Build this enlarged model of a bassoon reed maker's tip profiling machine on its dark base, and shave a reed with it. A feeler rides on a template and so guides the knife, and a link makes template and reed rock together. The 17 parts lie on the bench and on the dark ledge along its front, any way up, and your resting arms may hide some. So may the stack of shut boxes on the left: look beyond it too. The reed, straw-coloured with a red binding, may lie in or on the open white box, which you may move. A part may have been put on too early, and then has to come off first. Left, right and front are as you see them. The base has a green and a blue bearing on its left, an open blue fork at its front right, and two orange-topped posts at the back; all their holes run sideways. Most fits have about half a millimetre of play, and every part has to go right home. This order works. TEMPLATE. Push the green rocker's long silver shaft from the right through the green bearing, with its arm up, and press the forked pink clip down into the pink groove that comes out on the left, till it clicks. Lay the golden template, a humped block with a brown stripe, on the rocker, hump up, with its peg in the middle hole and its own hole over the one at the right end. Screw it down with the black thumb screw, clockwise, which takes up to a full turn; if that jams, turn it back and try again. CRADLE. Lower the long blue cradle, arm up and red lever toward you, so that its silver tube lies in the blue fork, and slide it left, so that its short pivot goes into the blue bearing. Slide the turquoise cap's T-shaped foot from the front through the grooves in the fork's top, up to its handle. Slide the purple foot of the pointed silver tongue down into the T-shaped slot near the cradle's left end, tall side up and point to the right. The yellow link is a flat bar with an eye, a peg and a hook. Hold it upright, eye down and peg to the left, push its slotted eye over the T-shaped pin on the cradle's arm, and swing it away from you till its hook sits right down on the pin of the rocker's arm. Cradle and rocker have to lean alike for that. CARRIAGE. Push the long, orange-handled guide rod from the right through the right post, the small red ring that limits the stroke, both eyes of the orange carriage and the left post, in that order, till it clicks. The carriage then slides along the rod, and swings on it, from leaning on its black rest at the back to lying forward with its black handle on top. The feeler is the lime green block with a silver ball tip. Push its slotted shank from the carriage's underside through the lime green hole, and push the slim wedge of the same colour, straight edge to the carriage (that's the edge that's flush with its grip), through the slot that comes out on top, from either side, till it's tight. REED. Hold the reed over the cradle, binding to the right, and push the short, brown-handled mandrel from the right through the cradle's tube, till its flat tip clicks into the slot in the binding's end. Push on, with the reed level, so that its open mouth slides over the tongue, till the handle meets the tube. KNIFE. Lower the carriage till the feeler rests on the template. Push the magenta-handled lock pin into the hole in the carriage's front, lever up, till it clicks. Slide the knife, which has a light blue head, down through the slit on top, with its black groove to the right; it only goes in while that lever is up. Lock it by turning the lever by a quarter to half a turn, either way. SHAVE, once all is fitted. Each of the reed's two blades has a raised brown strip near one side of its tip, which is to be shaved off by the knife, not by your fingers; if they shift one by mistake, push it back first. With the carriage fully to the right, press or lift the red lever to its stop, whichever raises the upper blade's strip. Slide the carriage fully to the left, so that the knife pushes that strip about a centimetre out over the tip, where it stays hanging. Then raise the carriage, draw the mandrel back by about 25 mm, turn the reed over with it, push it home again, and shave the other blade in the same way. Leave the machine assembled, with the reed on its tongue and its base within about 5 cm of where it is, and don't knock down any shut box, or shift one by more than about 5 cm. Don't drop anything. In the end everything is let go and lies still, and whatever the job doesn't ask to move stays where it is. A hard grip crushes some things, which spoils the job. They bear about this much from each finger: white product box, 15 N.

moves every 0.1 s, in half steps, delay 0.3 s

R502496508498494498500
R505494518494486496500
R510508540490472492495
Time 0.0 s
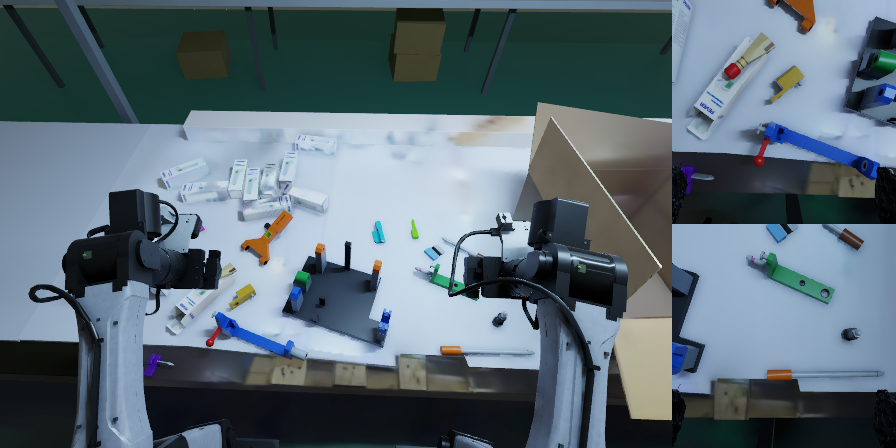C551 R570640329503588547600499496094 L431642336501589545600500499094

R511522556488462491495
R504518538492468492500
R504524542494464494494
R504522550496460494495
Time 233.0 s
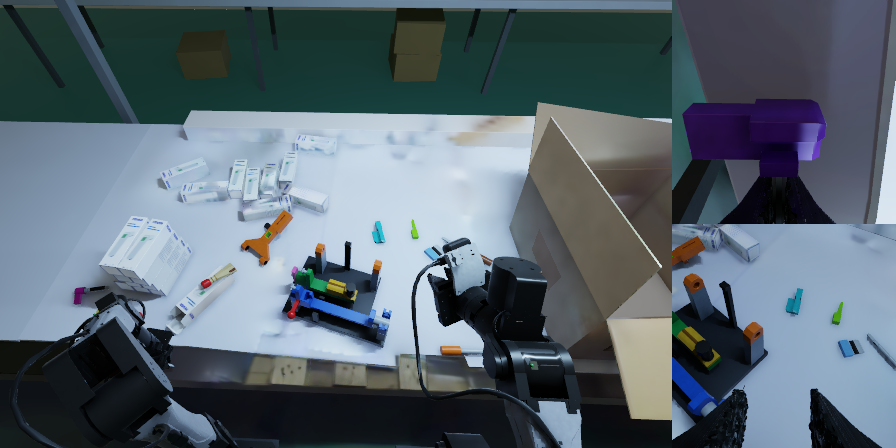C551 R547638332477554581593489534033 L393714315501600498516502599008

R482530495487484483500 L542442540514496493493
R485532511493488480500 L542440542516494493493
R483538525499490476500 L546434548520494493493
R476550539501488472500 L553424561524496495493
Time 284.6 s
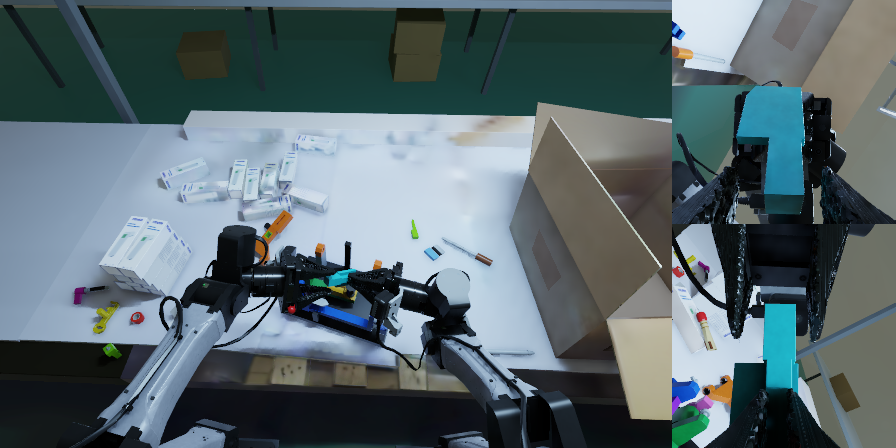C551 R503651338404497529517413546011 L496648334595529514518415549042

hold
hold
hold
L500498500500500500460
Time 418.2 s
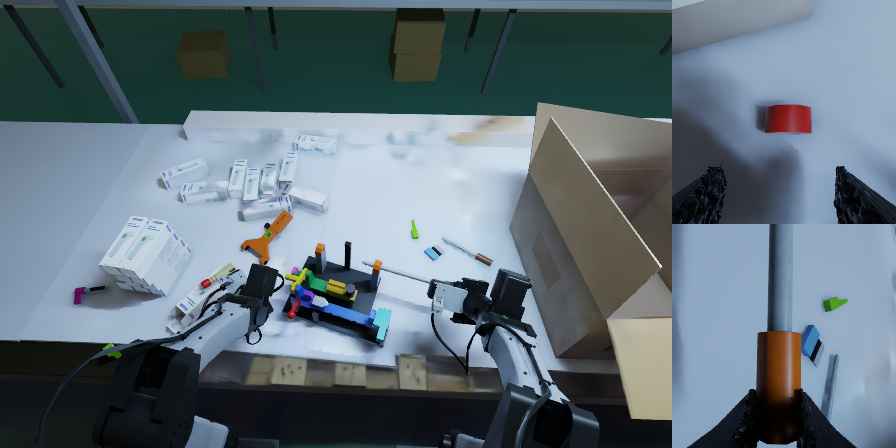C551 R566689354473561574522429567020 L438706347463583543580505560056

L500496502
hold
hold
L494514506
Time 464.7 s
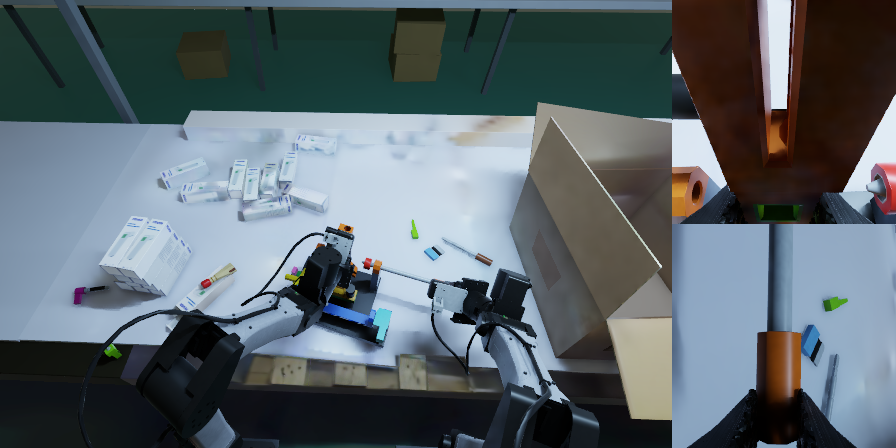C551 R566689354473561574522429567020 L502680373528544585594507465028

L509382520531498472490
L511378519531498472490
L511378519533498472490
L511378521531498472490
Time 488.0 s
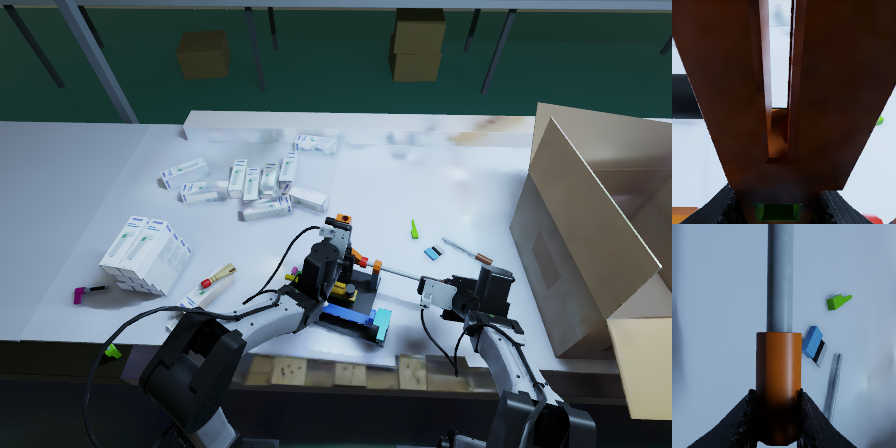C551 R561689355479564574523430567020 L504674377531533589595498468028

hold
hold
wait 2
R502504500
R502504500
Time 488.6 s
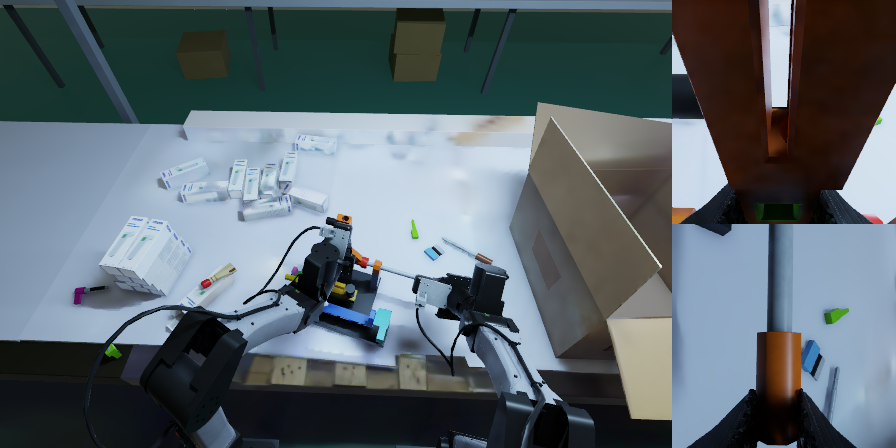C551 R559689356477563574522429567020 L504674377531533589595498467028

hold
hold
hold
hold
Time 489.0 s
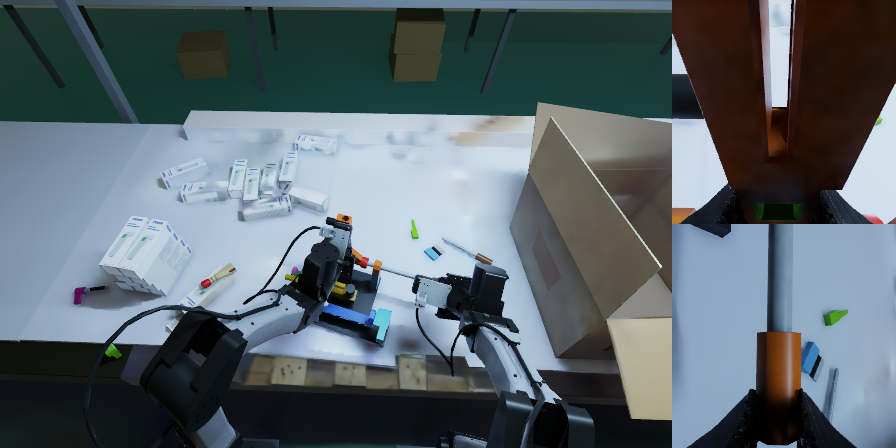C551 R559689356477562575522429567020 L504674377531532589595498467028

hold
R488502505
R472502509
R459500514500498502500
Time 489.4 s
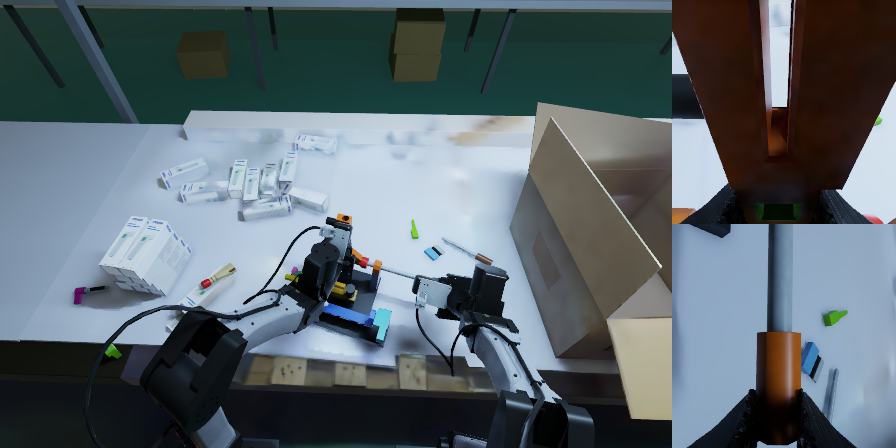C551 R559689356476562575522429566020 L504674377531532589595498467028

R449500519
R459502516
R469504514498506500500
R480504509496508498500
R486504507496508498500
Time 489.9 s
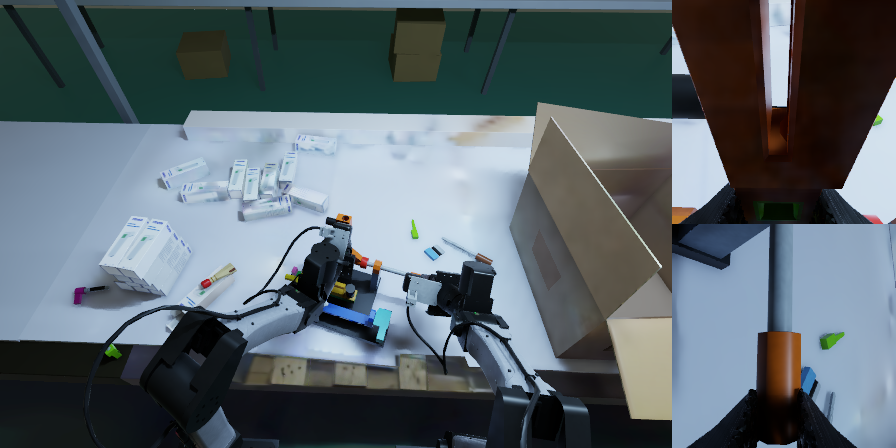C551 R551689359472560575521427566020 L504674377531533589595498468028

R490504506494508498500
R492504506494508498500
R492504506494508496500
R492502506494510496500
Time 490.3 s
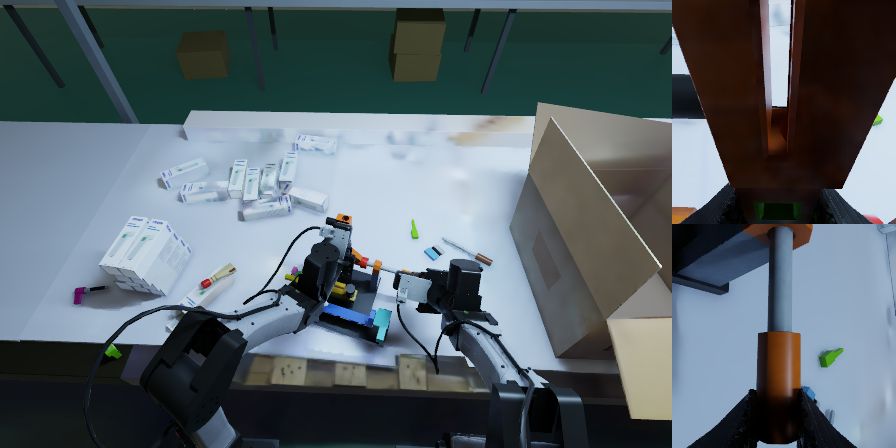C551 R546689360470559575521427565020 L504674377531533589595498468028

R494502504494510496500
R494502506494508496500
R492502506494508496500
R492502506494508496500
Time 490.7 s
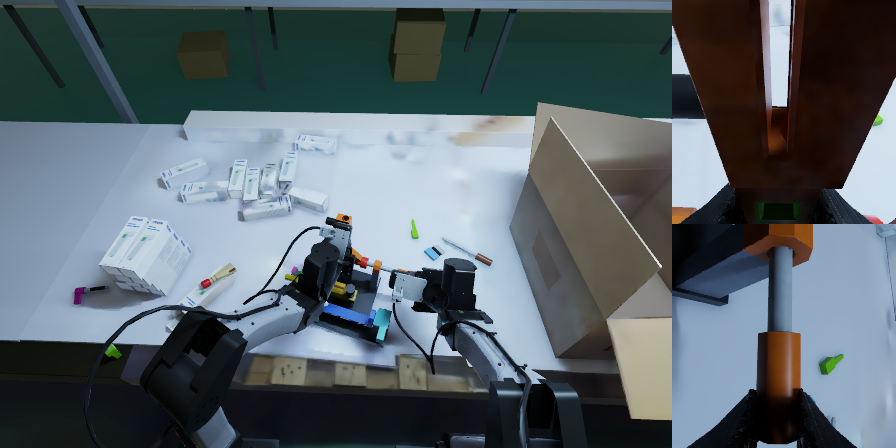C551 R544689361470559575521427565020 L504674377531532589595498468028

R494502504494508496500
R494502504494506498500
R494500504494506498500
R494500504494506498500
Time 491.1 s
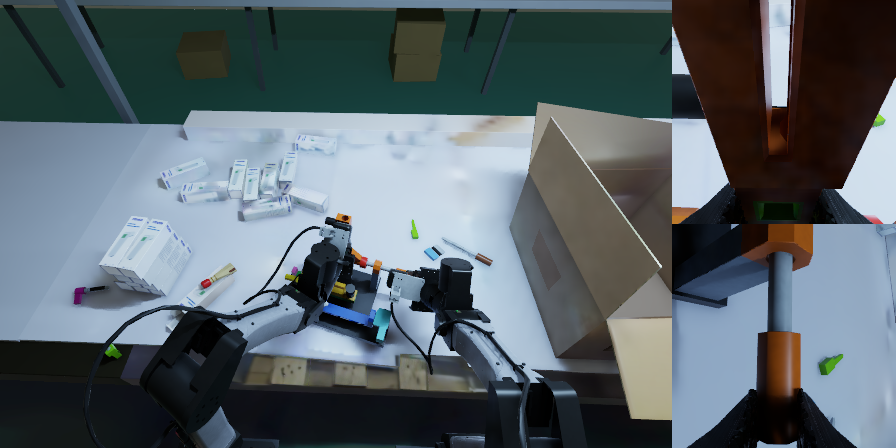C551 R544689361472559576521427565020 L504674377530532590595498468028

R494500504494506498500
R494500504494506498500
R494500504494504498500
R494500504494504498500
R494500504494504498500
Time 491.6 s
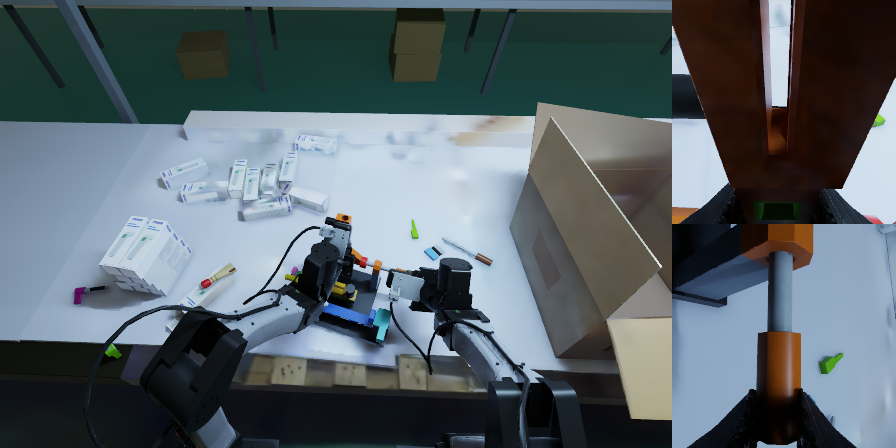C551 R544689361472559576521427565020 L503674377530532590595498468028

R494500504494504498500
R496500504496504498500
R496500502
R496500502
R488500505
R482500507496502500500
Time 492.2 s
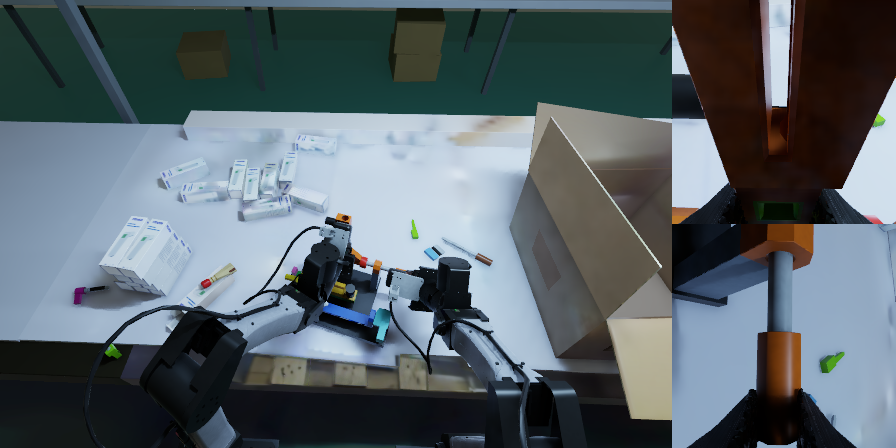C551 R544689361473560575522427565020 L503674377530532590595498468028

R476498507
R470498509496498504500
R468496510496498504500
R462496510496496506500
R460494510498496506500
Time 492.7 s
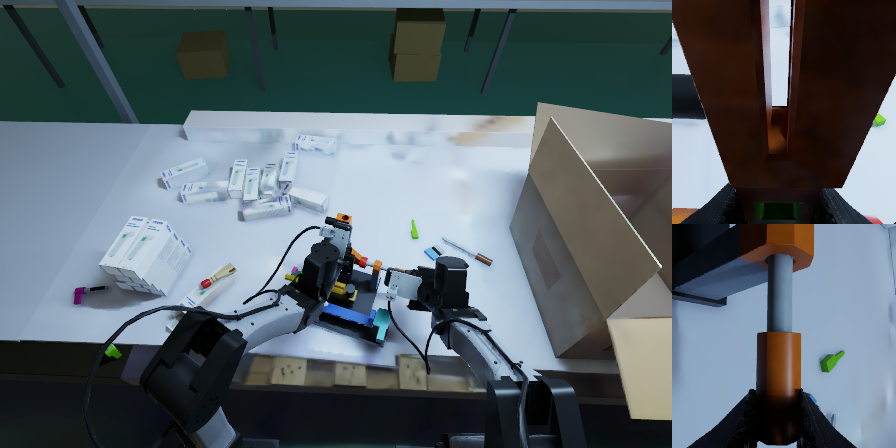C551 R543689362475560576522427565020 L503673377530532590595499468028

R472496505
R476494503
R474494505498498504500
R474494505
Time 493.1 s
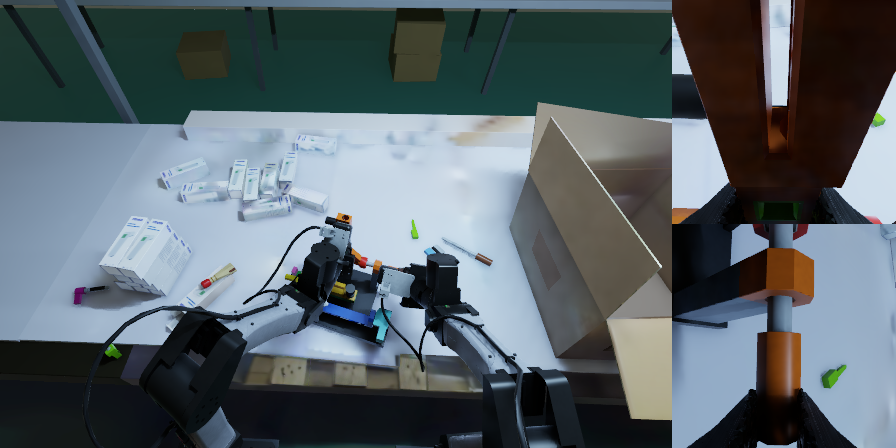C551 R538689363472560575522428566020 L504673377530532590595499468028

R470492505
R466492508
R464492508500494504500
R470492505500494504500
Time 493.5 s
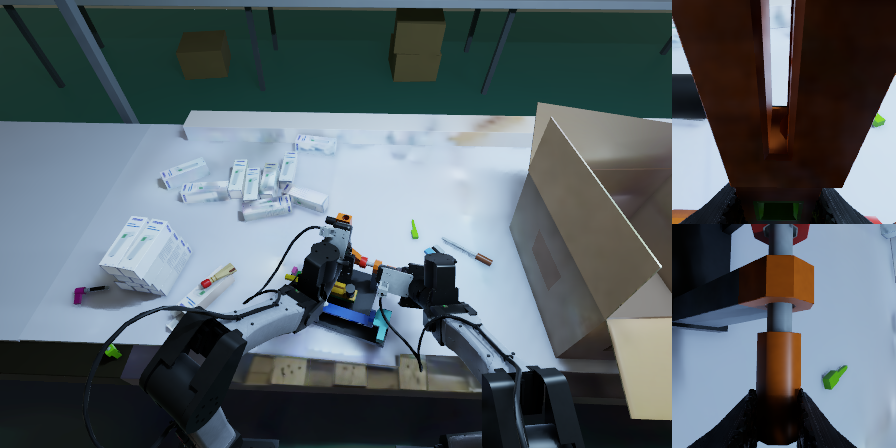C551 R538689364473560575522428566020 L504673377531532590595499468028

R476492503500494504500
R476492503500494504500
R476492503500494504500
R476492503500494504500
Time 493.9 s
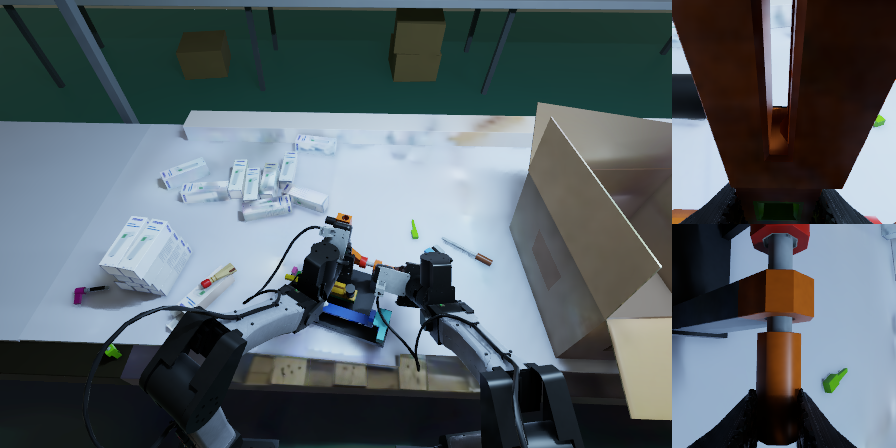C551 R536689364473560575522428566020 L503673377531532590595499468028

R476492503500494504500
R476492503500494504500
R476492503500494504500
R476492503500494504500
R476492503500494504500
R476492503500494504500
R476492503500494504500
R476492503500494504500
R476492503498496504500
R476492503496496502500
R474492503496496502500
R474492503494496502500
R474492503
R476492503
R474492503
R476492503
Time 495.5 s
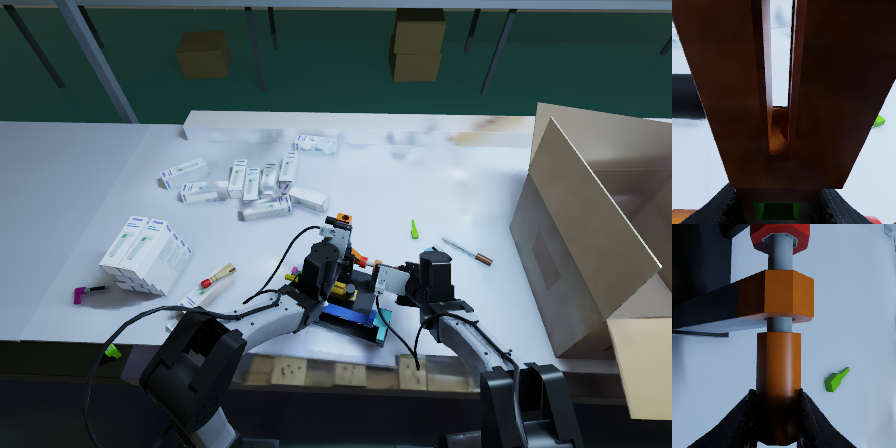C551 R536689364473562574523429567020 L503673377531532590595499468028

R476492503
R474492503
R476492503
R476492503
R476492503
R476492503
R474492503
R476492503
R476492503
R480494503500496502500
R486494501500498500500
R492494500
R496496498498500498500
R502498498
R506498496498502498500
R506498496
R506498496
R506498496
R506498496
R506498496
R504498496
R504498496
R504498496
R504498496
R504498498
R504496498
R504498498
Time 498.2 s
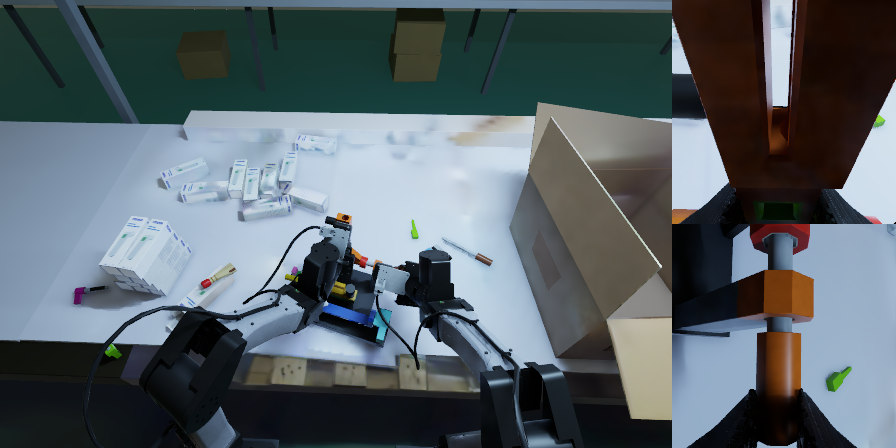C551 R536689364474562573523430568020 L503673377531532590595499468028

R504498498
R504498500
R504498500
R504498500
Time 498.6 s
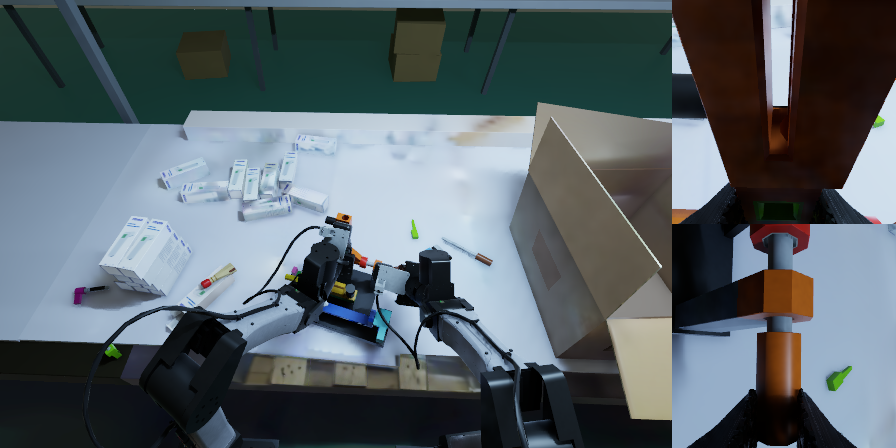C551 R536689364474563573523430568020 L504673377531532590595499468028

R504498500
hold
hold
L500502498502500500500
hold
L500502498504500498500
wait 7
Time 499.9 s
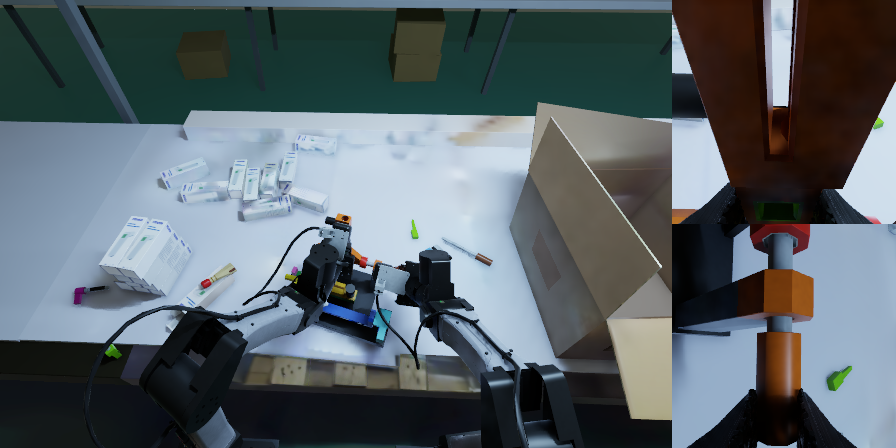C551 R536689364474563573523430568020 L503673377531531590595498468028

hold
hold
hold
hold
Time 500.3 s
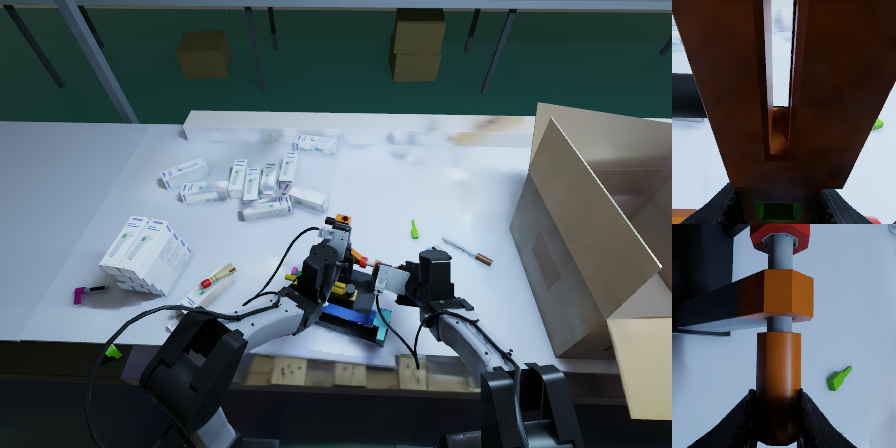C551 R536689364474563573523430568020 L503673377531530590595498468028

hold
R504498500
R496496500
R490496502502498500500
R486494503
R480492505
R480492505
R474492505502494504500
R468492506502492504500
R468492506502492506500
R470492505502492506500
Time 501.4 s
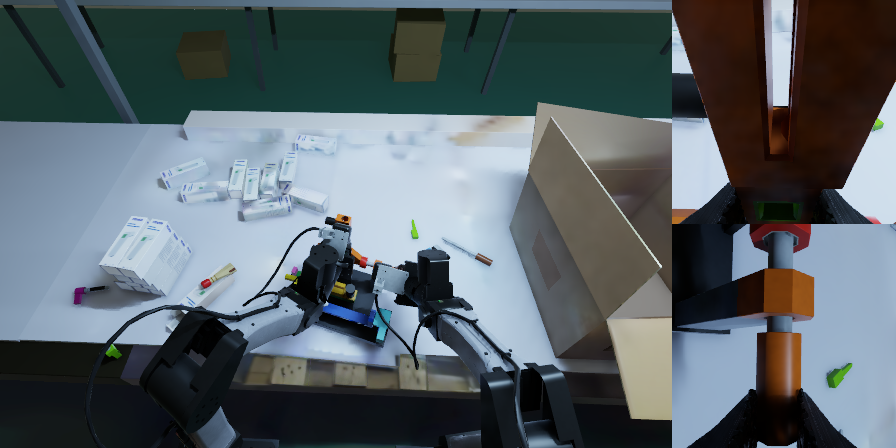C551 R536689364476564573523430568020 L503673377531530590595498468028

R470492505504490506500
R468492506504490506500
R468492506504490506500
R468492506504490506500
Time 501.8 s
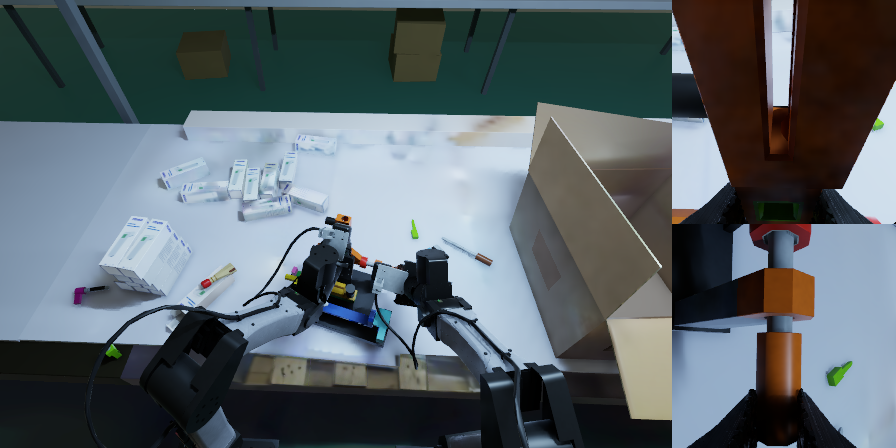C551 R537689364477564573523430568020 L503673377531530590595498468028

R468492506504490506500
R470492505504490508500
R470492505504490508500
R470492505502490508500
R470492505504490508500
R470492505504490508500
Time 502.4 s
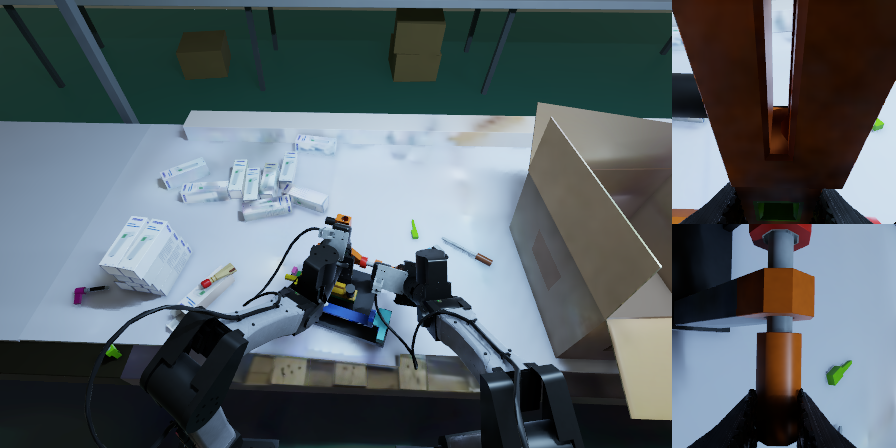C551 R537689364477564573523430568020 L503673377531530590595498468028

R470492505504490508500
R470492505504490508500
R476492503502492506500
R482494503502494506500
R482494503502492506500
R488496501502494504500
R494496500502496502500
R494498500
R500498498
R506500498502500500500
R506500498
R504500498
R504500498
R504500498
R504500498
R506500498
R504500498
R504500498
R504500498
R504500498
R504500498
R504500498
R504500498
R504500498
R504500498 L500502500
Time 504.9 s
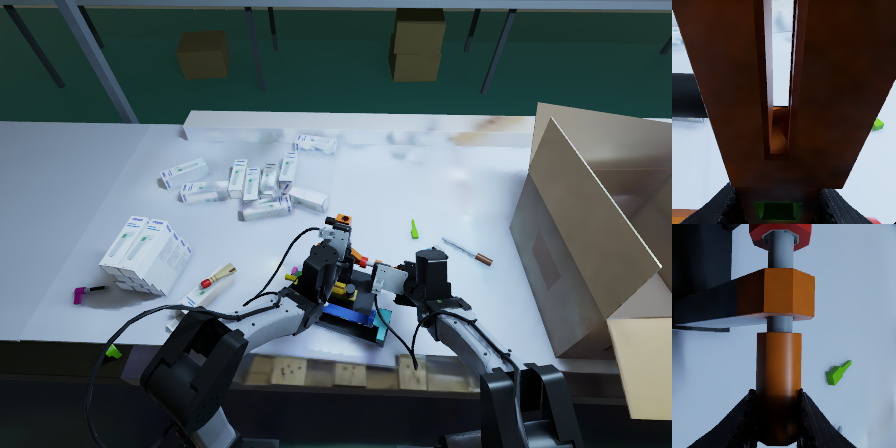C551 R537689364477564574523430568020 L504673377531530590595498468028

R504500498
R504500498
R504500498
R504500498
R504500498
R504500498
R504500498
R504500498
R504500498
R504500498
R504500498
R504500498
R504500498
R504500498
R498498498
R494498498500498502500
R488496501
R484496501502496504500
R480494503502494504500
R474492503502494504500
R470492505502492504500
R464490506502492506500
R466490506502492506500
R466490506502492506500
R466490506502492506500
R466490506502492506500
R466490506502492506500
R466490506502492506500
R466490506502492506500
R466490506502492506500
R466490506502492506500
R466490506502492506500
R466490506502492506500
R466490506502492506500
R466490506502492506500
R472492503502492504500
R480494503502494504500
R480494503502494504500
R484494501502496502500
R490496500
R492496500500498500500
R498498498
R504498496500502500500
R506498496
R504500496
R504500496
R504498496
R504500496
R504500496
R504500496
R504498496
R504498496
R504498496
R504500496
R504500496
R504498496
R504500496
R504498496 L500504500500500498500
R504500496 L500506502
R504498496 L500502498500498500500
R504498496 L500500496
R504498496 L500500498
R504500496 L500502498
R504498496
R504500496
R504500496
R504498496
R504498496
R504498496
R504498496
R504498496
R504500496
R504498496
R504498496
R504498496
R504498496
R498498498
R492496498500498500500
R488494501
R482494501502496502500
R476492501
R472490503502494504500
R466488504502494504500
R460488506502492506500
R462488506502492506500
R462488506502490506500
R462488504502490508500
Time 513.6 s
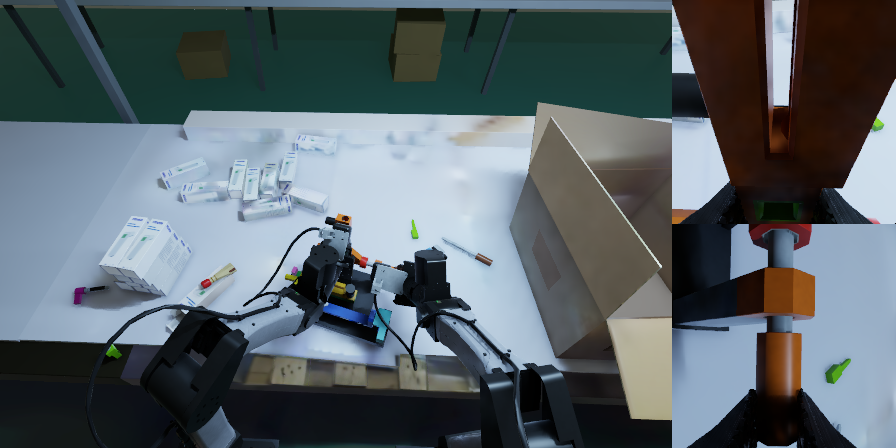C551 R537689364479564574523430567020 L504673377531530590595498468028

R462488506502490508500
R462488504502490508500
R462488506502490508500
R462488506502490508500
R462486506502490508500
R462488504502490508500
R462488504502490508500
R462488504502490508500
R462488506502490508500
R462488506502490508500
R468490504502492506500
R476492503502492506500
R482492501502494504500
R488494501
R490496500500496504500
R496496498500498502500
R502498498
R504500498
R504498498
R504500498
R504500498
R504500498
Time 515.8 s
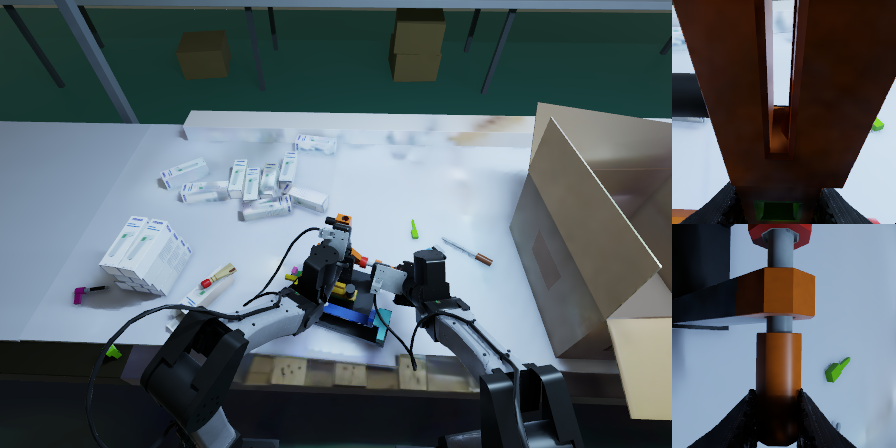C551 R537689364479564574523430567020 L504673377531530590595498469028

R504500498
R504500498
R504500498
R504500498
R504500498
R504500498
R504500498
R504500498
R504500498
R504500498 L500504500
R504500498 L500506500502500498500
R504500498 L500502498502498500500
R504500498 L500498496
R504500498 L500500498
R504500498 L500504498
R504500498
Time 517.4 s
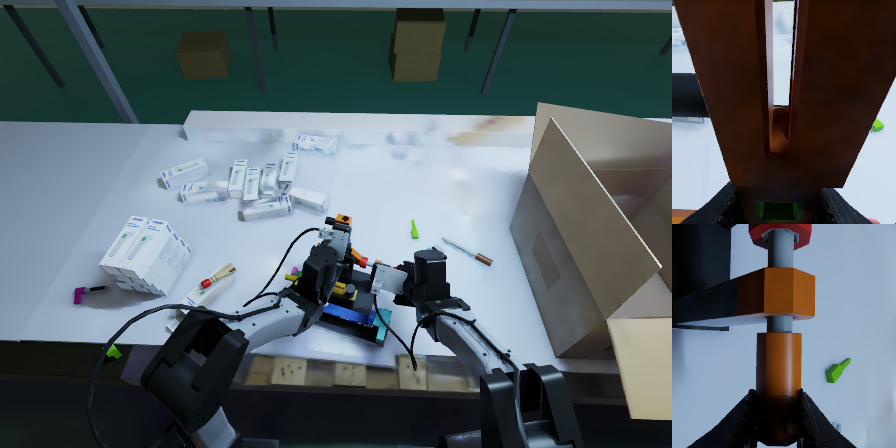C551 R537689364479564574523430567020 L504673377531529591595498469028

R504500498
R504500498
R504500498
R504500498
R504500498
R504500498
R504500498
R504500498
R504500498
R504500498
R504500498
R504500498
R498498498
R492496500
R486494501502496504500
R480492503502494504500
R480492503502494504500
R474492503502494504500
R468490504502492506500
R468490506502492506500
R462488506504490506500
R458486506504490508500
R456486506504490508500
R456486506504490508500
R458486506504488508500
R458486506504488508500
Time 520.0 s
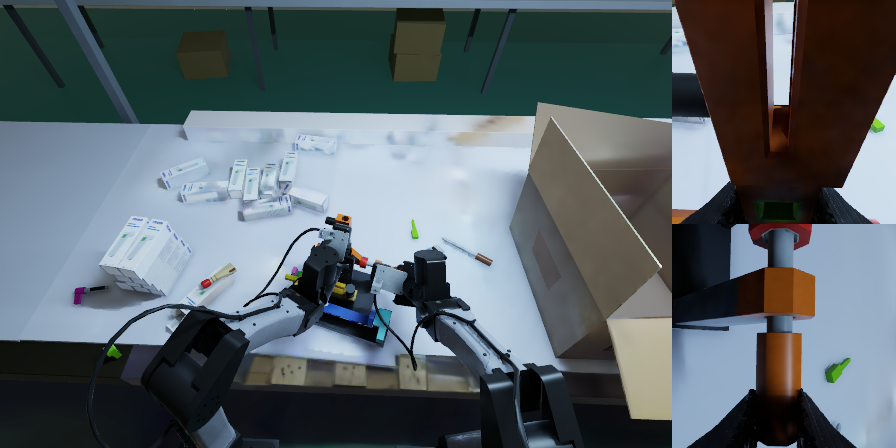C551 R537689364479564574523430567020 L504673377530529591595498469028

R456486506504488508500
R456486506504488508500
R456486506504488508500
R458486506504488508500
R456486506504488508500
R456486506504488510500
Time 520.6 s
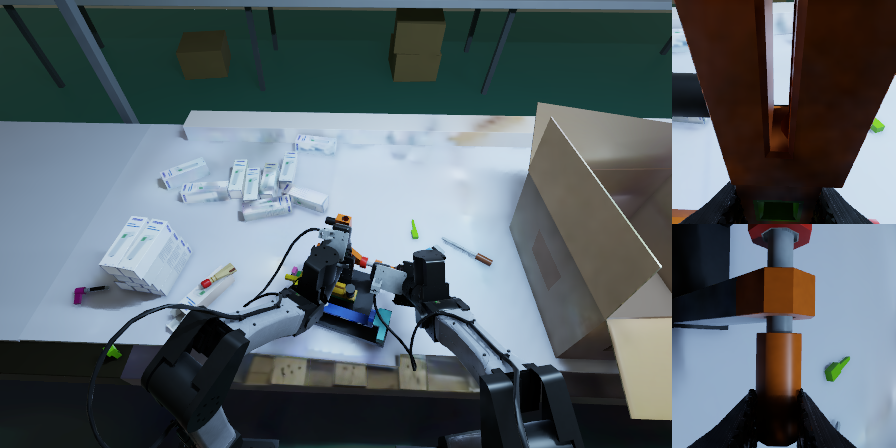C551 R537689364480564574523429567020 L504673377530529591595498469028

R458486506504488510500
R456486506504488510500
R456486506504488510500
R456486506504488510500
R500500500500500500500
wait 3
R500500500
R504500498
R504500498
R504500498
R504500498
R504500498
R504500498
R504500498
R504500498
R504500498
R504500498
R504500498
R504500498
R504500498
R504500498
R504500498 L498504496502498498500
R504500498 L498506494
R504500498 L500504500
R504500498 L502500504498500502500
L500500500498498502500
R504500498 L498500494500496502500
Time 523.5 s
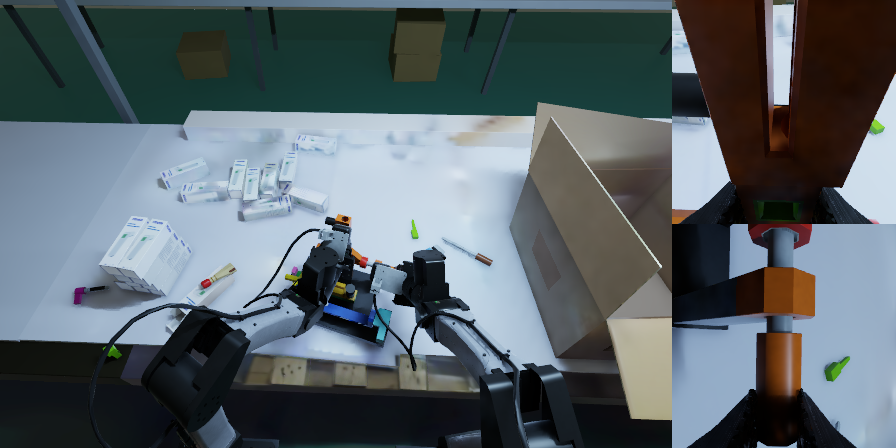C551 R537689364480564574523429567020 L503673377530528591595498469028

R504500498 L498500492
R504500498 L500502496500498500500
R504500498 L500502500
R504500498
hold
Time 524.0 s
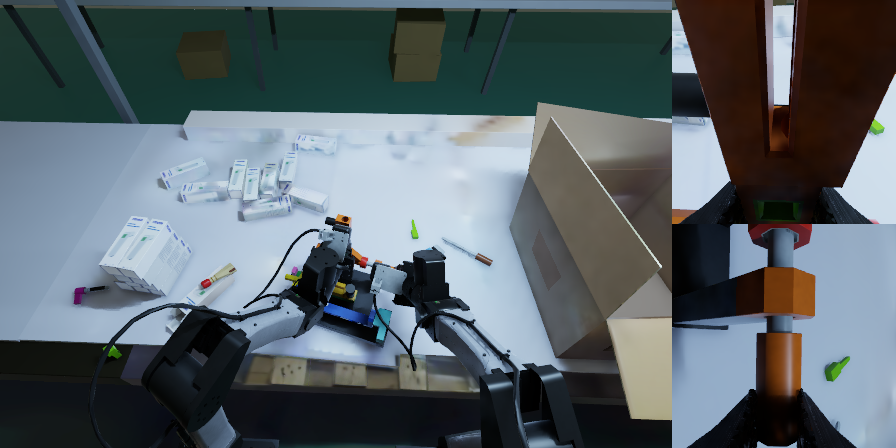C551 R537689364480564574523429567020 L504673376530528591595498469028

R504500498
R504500498
R504500498
R504500498
R504500498
R504500498
R504500498
R504500498
R504500498
R504500498
R504500498
R498498500500498502500
R490496500500496504500
R484496501500494504500
R478494503500494506500
R480494503502494506500
R474492503502492506500
R468490506502490506500
R468490506502490506500
R462488506502490508500
R456486508502488508500
R456486508504488508500
R456486508504488508500
R456486508502488508500
R456486508502488508500
R456486508504488508500
R456486508504488508500
R456486508502488508500
R456486508504488508500
R456486508504488508500
R456486508502488508500
R456486508502488508500
R456486508504488508500
R456486508504488508500
R456486508502488508500
R500500500500500500500
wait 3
L498502504492500502500
L498502508486500505500
L498502510484500507500
L498504508482500507500
L496504508484500505500
L496504506484500505500
L496504506484502505500
L496504506484502505500
